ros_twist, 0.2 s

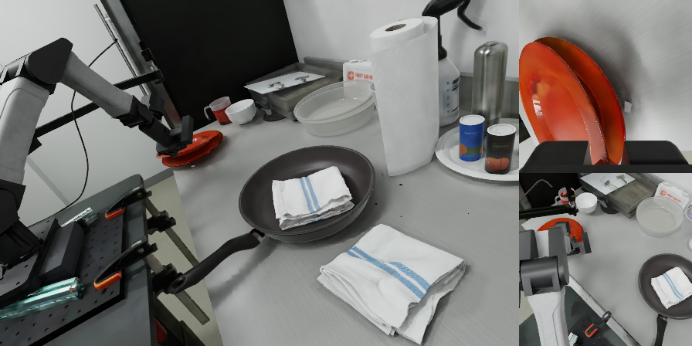R 281 467 76, 27 45 -85, -43 -73 -53, 5. Camera 353 -538 445, 16 85 -51, 87 -36 -33

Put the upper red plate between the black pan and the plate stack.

twist: {linear: {x: -0.004, y: 0.005, z: -0.007}, angular: {x: -0.02, y: 0.00, z: 0.03}}
gripper: {position: 0.000}
